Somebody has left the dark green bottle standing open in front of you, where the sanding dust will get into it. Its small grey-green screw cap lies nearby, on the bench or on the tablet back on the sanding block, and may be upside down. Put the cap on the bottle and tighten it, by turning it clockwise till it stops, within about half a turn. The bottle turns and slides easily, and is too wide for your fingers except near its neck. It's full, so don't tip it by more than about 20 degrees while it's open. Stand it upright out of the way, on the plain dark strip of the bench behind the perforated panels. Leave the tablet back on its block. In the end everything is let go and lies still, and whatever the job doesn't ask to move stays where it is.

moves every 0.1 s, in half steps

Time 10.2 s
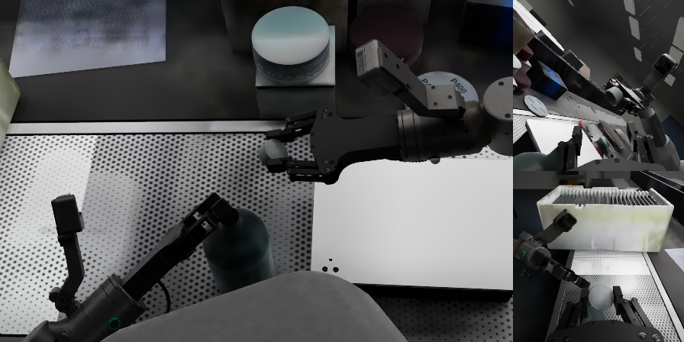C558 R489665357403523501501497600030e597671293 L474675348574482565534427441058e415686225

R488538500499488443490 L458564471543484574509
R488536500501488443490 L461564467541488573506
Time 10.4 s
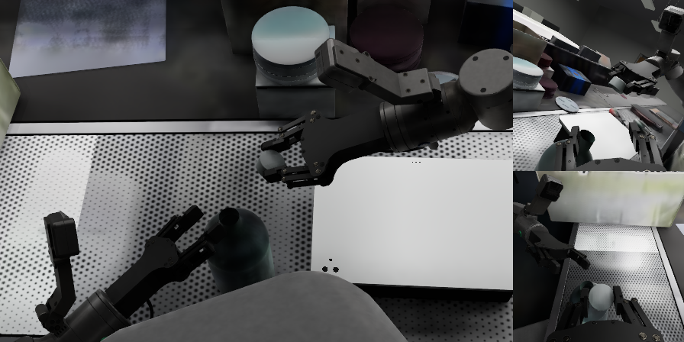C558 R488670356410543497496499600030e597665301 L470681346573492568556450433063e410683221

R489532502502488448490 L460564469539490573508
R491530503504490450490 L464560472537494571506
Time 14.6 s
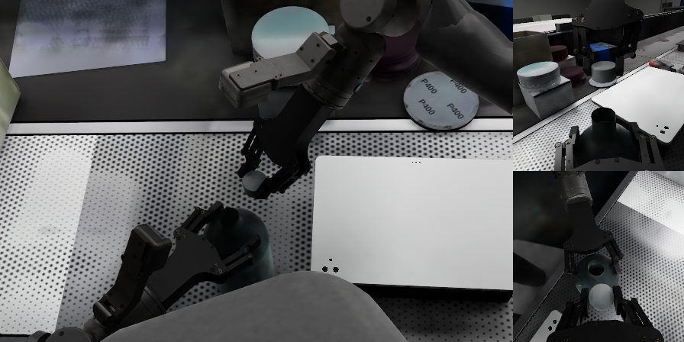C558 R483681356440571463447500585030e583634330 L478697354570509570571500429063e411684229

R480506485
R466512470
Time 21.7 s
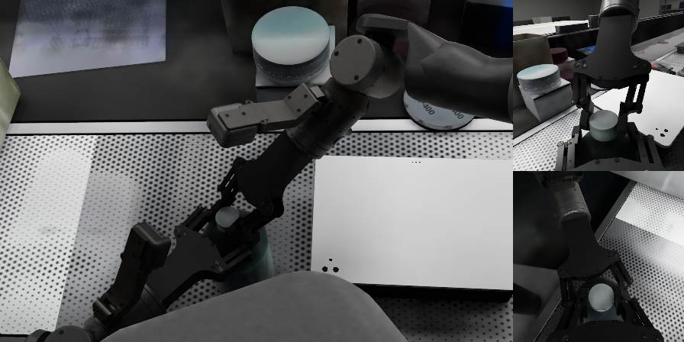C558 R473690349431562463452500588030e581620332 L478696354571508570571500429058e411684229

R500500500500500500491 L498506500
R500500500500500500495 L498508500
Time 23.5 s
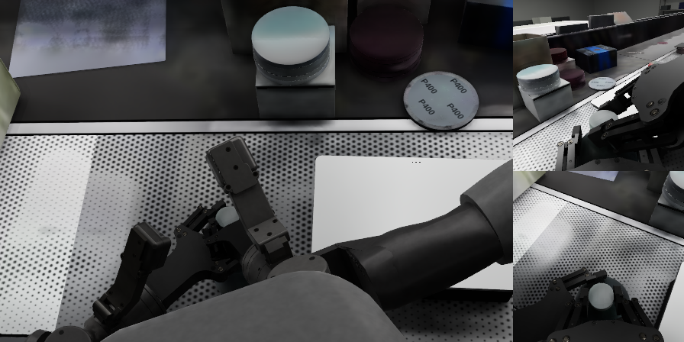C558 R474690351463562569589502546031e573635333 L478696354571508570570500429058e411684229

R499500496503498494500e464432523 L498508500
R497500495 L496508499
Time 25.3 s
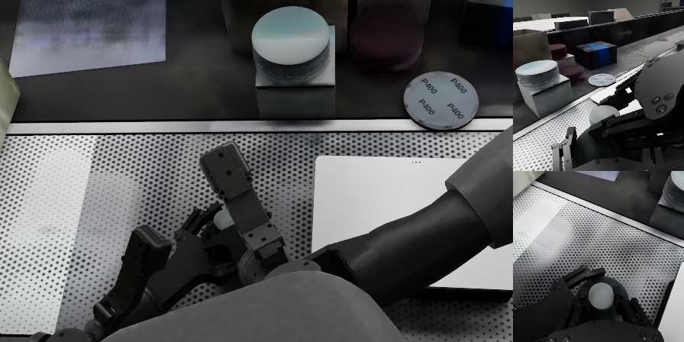C558 R474690350463562570588499548030e569628336 L478698354571509570571500429071e411684229

Re507510497 L500494502
Re504504499 L487494490
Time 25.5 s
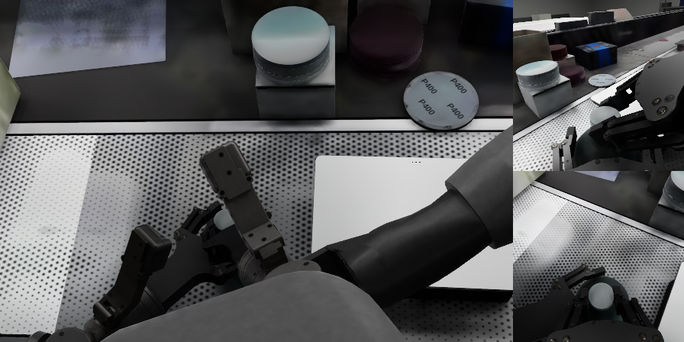C558 R474690350463562570588500547030e569628336 L477697353571509570570500429071e410684228

Re500496500 L475490478
R502494502 L453488452
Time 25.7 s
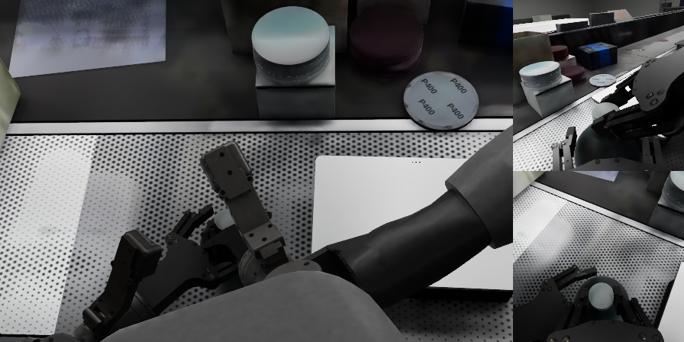C558 R474690350463562570588500547030e569627336 L474696350571509570571500429071e408682225

R502486502 L438480433
R496472524 L427468426
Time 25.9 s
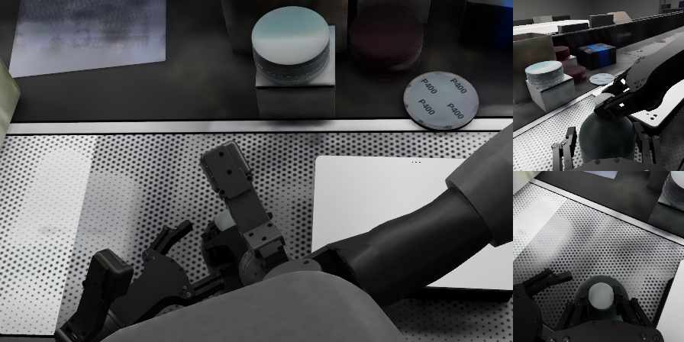C558 R474690350463563568588499548030e569626336 L467693343571508570571500429071e403677218

R492462549e510454502 L427454426
R482460600505502505490e510456500 L444460442
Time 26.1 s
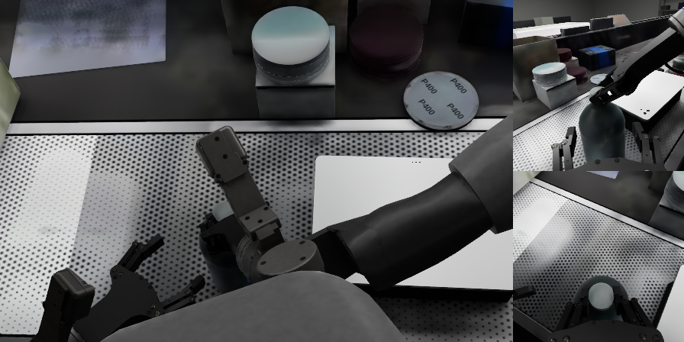C558 R472689355462564567587500549030e570622336 L460688337570508570571500429071e398671211

R473466633508502503490 L464474460
R476474652506506501490 L483488479
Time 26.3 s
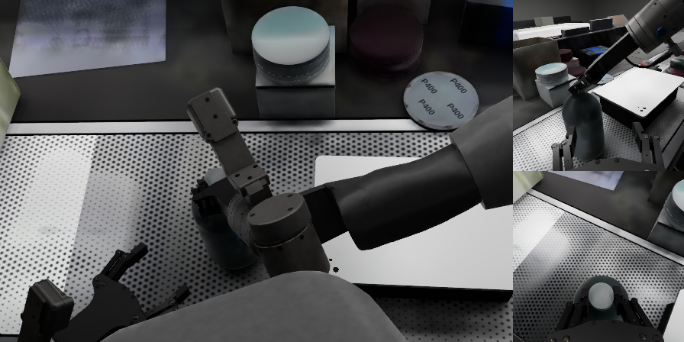C558 R470688368463564567587500549030e570620336 L457686334570509570571500429071e396667208

R471476653506504503490 L495496491
R467474653506504503490
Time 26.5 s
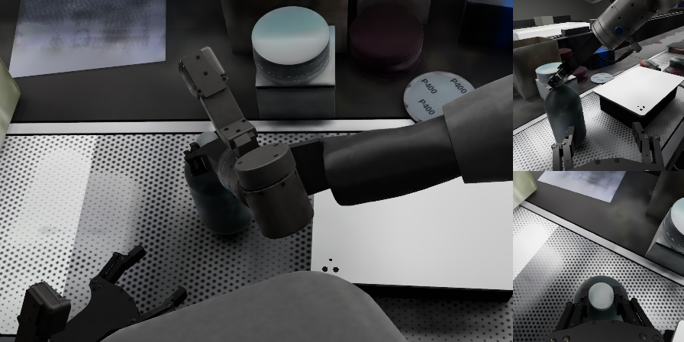C558 R467688382462564567587500549030e568620336 L456686333571509570571500429071e396666207

R469476653506504503490e467520505
R472476651506504503490e459528506
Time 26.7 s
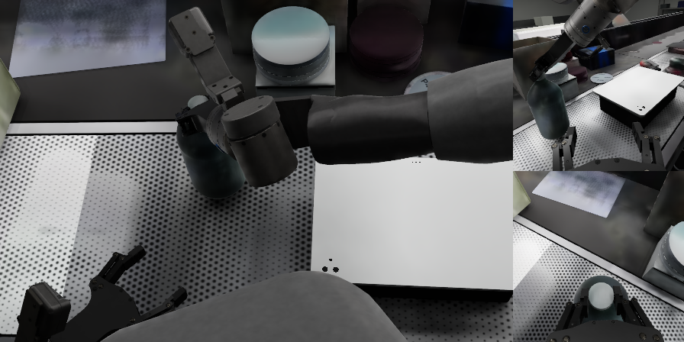C558 R463687396462563568587499549030e564621337 L456686333571509570571500429071e396666207

R479484646504506503490
R486488640504504503490
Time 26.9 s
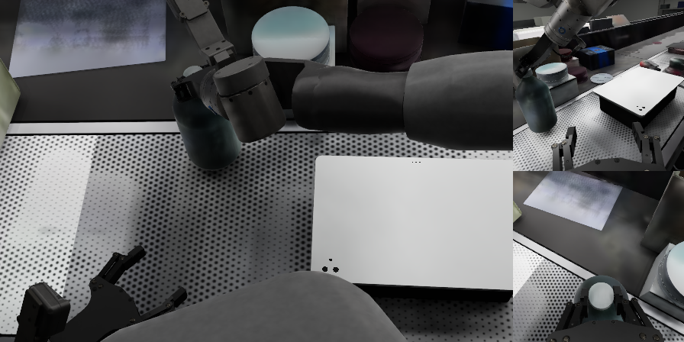C558 R461687410462563567587500549030e559623337 L456686333571509570571500429071e396666207

R494486639504504503490
R505492634504506501490e432524497
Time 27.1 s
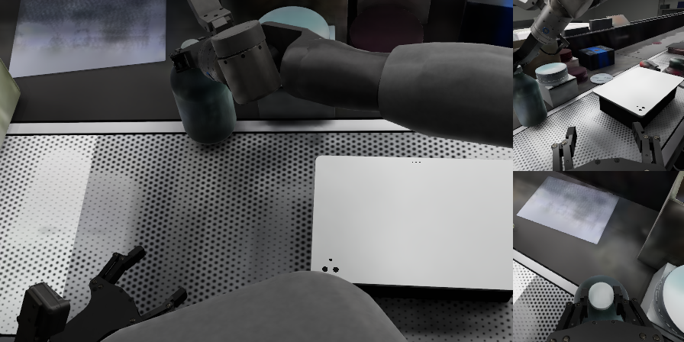C558 R460687423462563567587500549030e552625337 L456686333571509570571500429071e396666207

R510494629506506501490e418530491
R508502592502506502490
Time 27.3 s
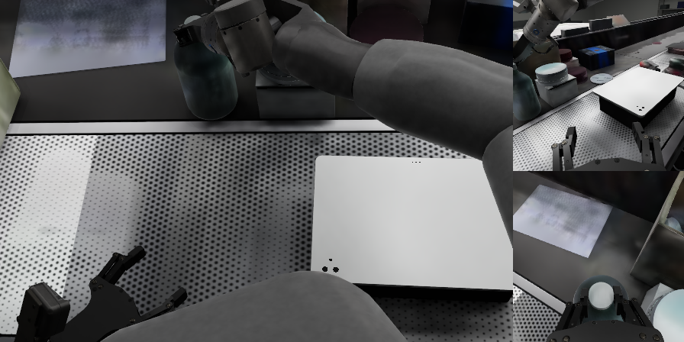C558 R460689434462563568588500548030e544628336 L456686333571509570570500429071e396666207

R508504564
R505504535
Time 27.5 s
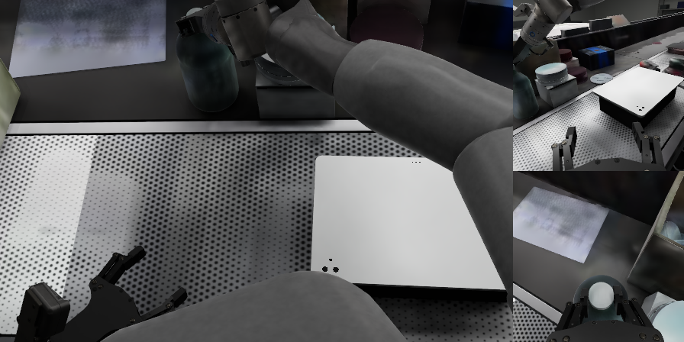C558 R460690438463563568588501548030e538629335 L456686333571509570570500429071e396666207

R505504517
R502500511
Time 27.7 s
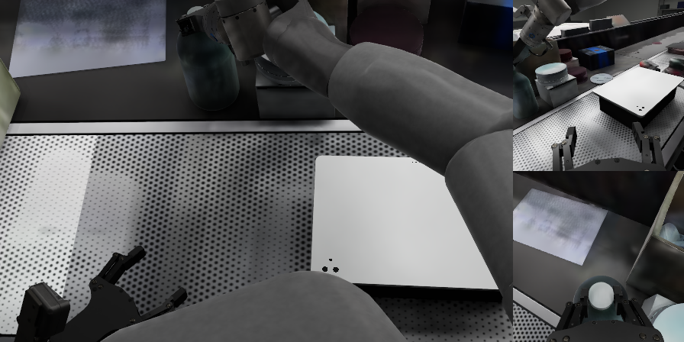C558 R460691440463562569588501547030e536630334 L456686333571509570570500429071e396666207

R505500507
R505502505
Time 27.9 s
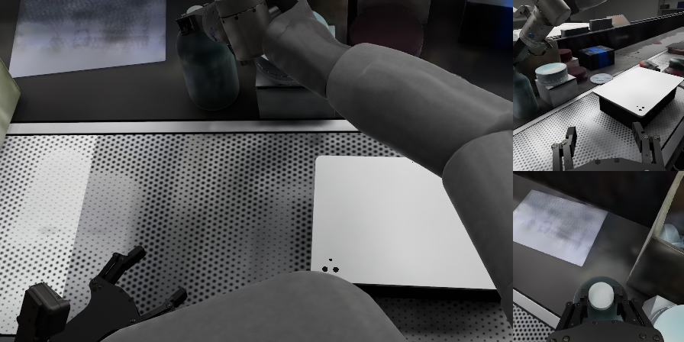C558 R460690440463562569588501547030e536630334 L456686333571509570570500429071e396666207

R505500505
R506500503
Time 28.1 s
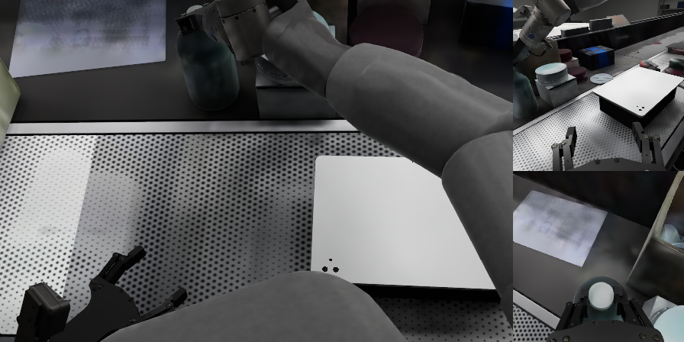C558 R460690440463562569588501547030e536630334 L456686333571509570570500429071e396666207

R506502503
R506500503
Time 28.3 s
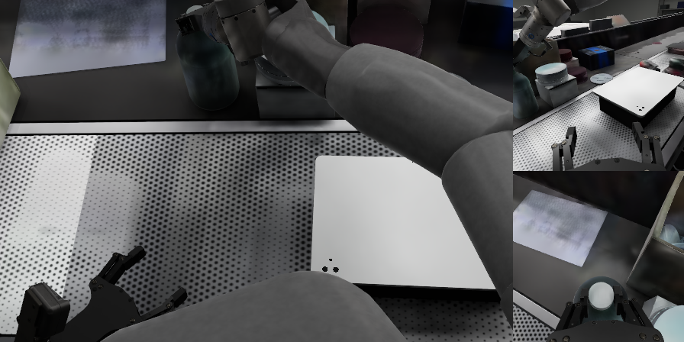C558 R460690440463562569588500547030e536630334 L456686333571509570570500429071e396666207

R506500503
R506500503
R506500503
R504500503
R504500503
hold
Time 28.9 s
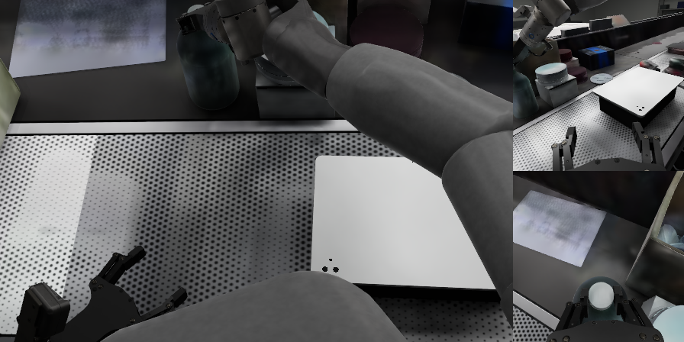C558 R460690440463562569588500547030e536630334 L456686333571509570570500429071e396666207

hold
hold
R502502500500500500527
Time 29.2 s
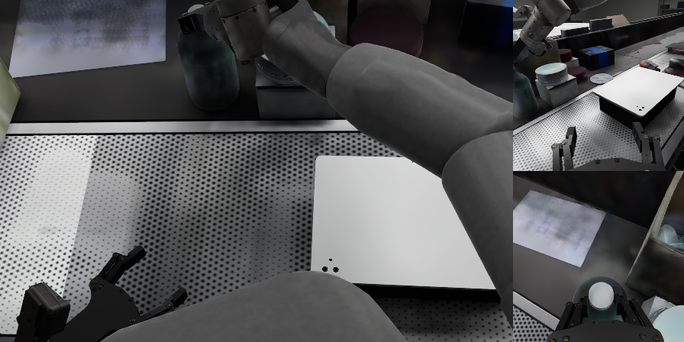C558 R461690440463562569588500547033e536630334 L456686333571509570570500429071e396666207

R500502500500500500527
R500500500500500500519
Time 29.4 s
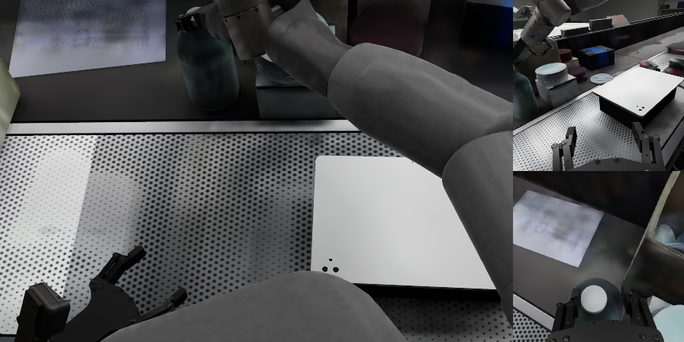C558 R462691441464562570589500546053e536630334 L456686333571509570570500429071e396666207

R495500495
R493500495
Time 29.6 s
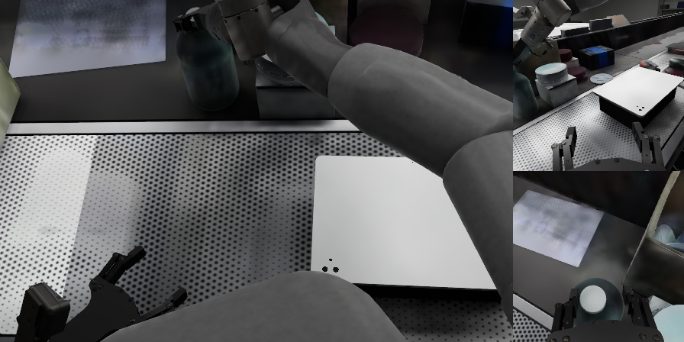C558 R462691441464562570589499546055e536630334 L456686333571509570570500429071e396666207

R494500497
R494500497
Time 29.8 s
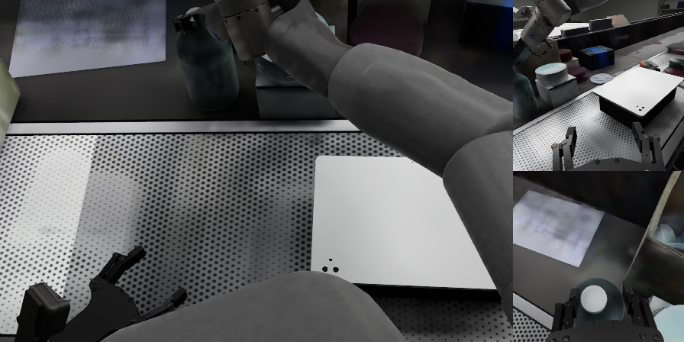C558 R461691440464562569588500547055e536630334 L456686333571509570570500429071e396666207

R503486482
R513470472
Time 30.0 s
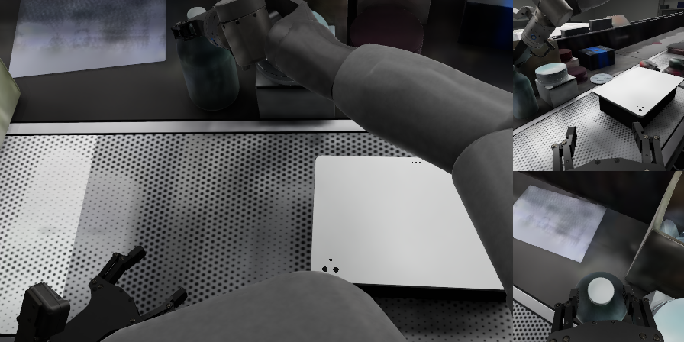C558 R462691437464563569588499547055e541629335 L456686333571509570570500429071e396666207

R535434449
R545412420
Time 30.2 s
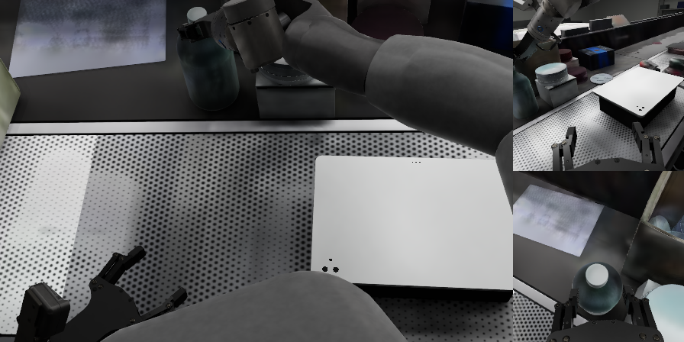C558 R466685431465563569589499546055e552626337 L456686333571509570570500429071e396666207

R538414427
R528430442e580488495
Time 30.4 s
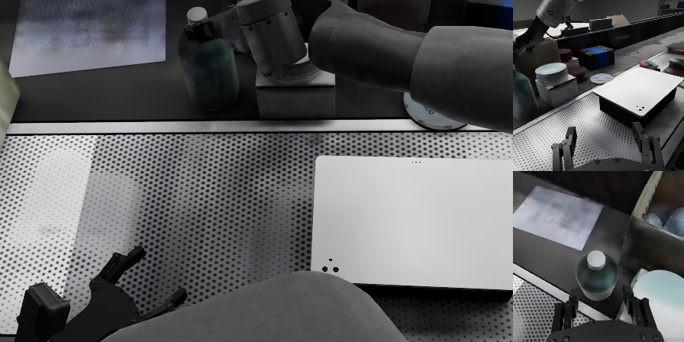C558 R470677423464563569588499547055e562623337 L456686333571509570570500429071e396666207

R517460472e541502494
R505484495
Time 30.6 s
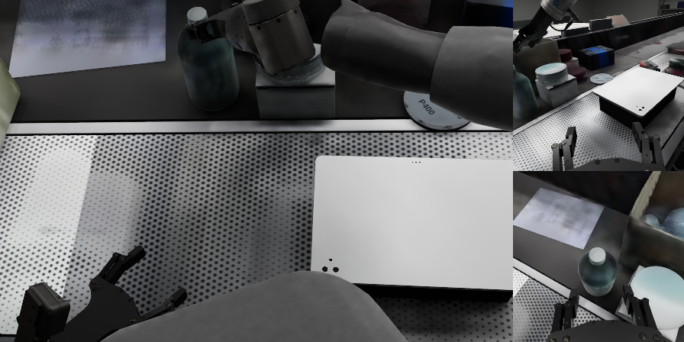C558 R471674421463562569588500547055e566623337 L456686333571509570570500429071e396666207

R504496503
R503496505
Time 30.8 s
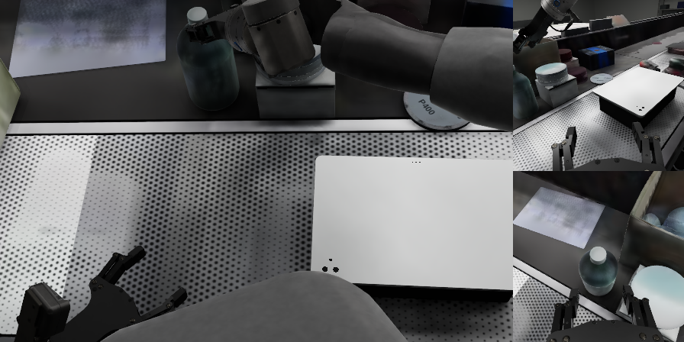C558 R471674421463562569588500547055e566623337 L456686333571509570570500429071e396666207

R503494505
R503496505
R501496504
hold
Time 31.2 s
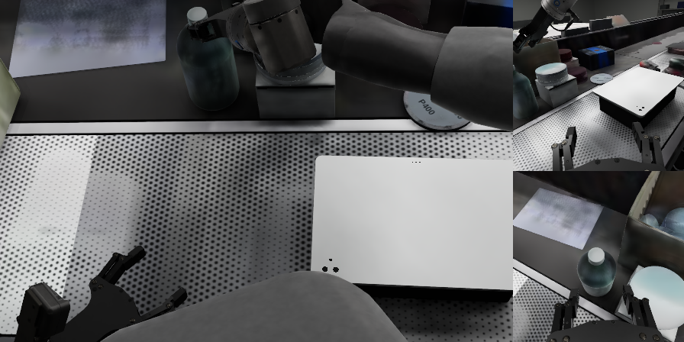C558 R471674421464562569588500547055e566623337 L456686333571509570570500429071e396666207

hold
hold
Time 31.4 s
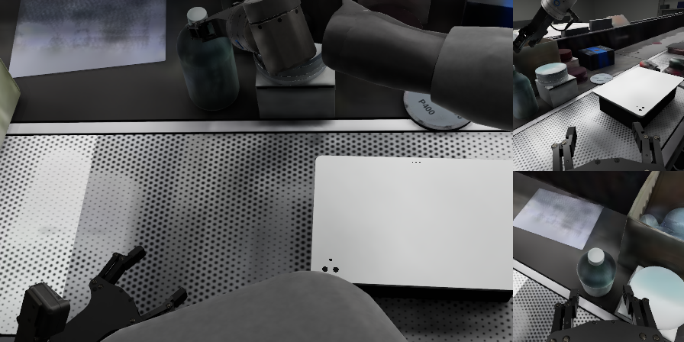C558 R471674421464562569588500547055e566623337 L456686333571509570570500429071e396666207

hold
hold
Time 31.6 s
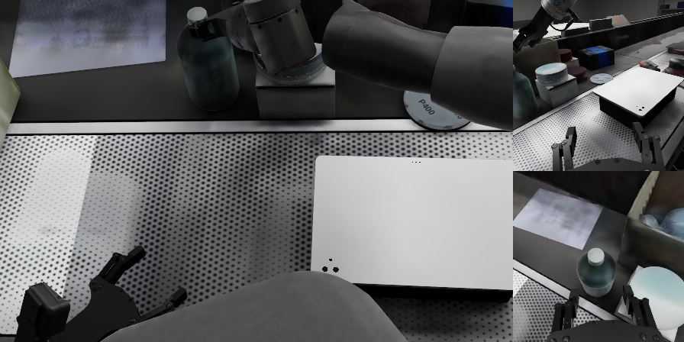C558 R471674421464562569588500547055e566623337 L456686333571509570570500429071e396666207

hold
hold
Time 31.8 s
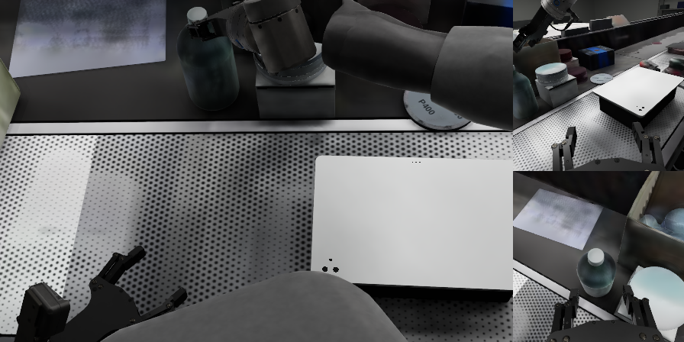C558 R471674421464562569588500547055e566623337 L456686333571509570570500429071e396666207

hold
hold
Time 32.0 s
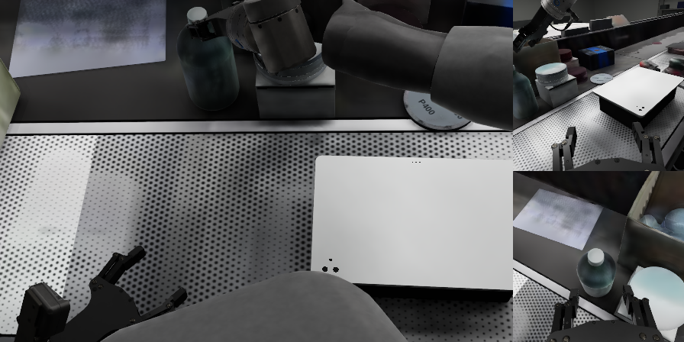C558 R471674421464562569588500547055e566623337 L456686333571509570570500429071e396666207

hold
hold
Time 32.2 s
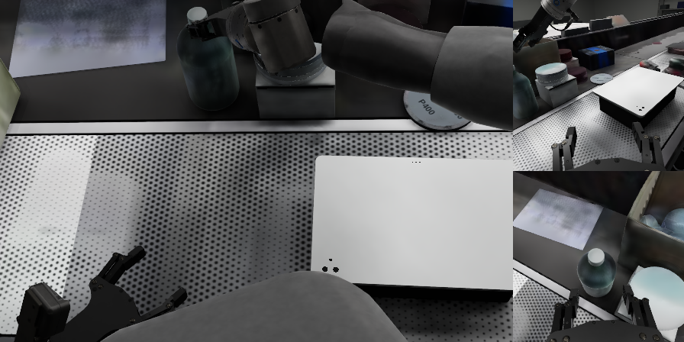C558 R471674421464562569588500547055e566623337 L456686333571509570570500429071e396666207

hold
hold
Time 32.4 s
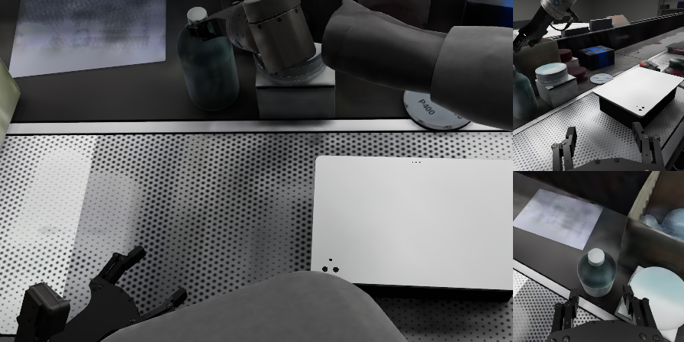C558 R471674421464562569588500547056e566623337 L456686333571509570570500429071e396666207

done
